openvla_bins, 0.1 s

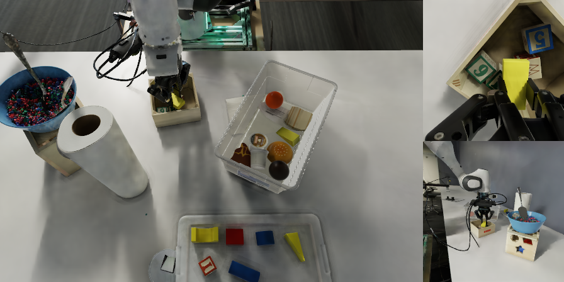R -106 -119 758, 1 51 86, 63 -67 39, 28. Camera 670, -1 -48 -88

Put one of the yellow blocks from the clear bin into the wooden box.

128 129 130 128 128 128 0
